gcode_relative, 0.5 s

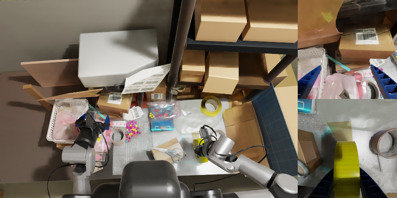R 278 -323 116, 27 4 -96, 17 -99 0, 41. L 437 226 254, 81 -10 -58, -14 -99 -3, 102. Camera 47 -25 1369, 39 -2 -92, -4 -100 0

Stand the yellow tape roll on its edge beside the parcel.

T1 G91 G1 X0.4 Y0.1 Z-3.7 A0.0 B0.2 C0.1 S69.5
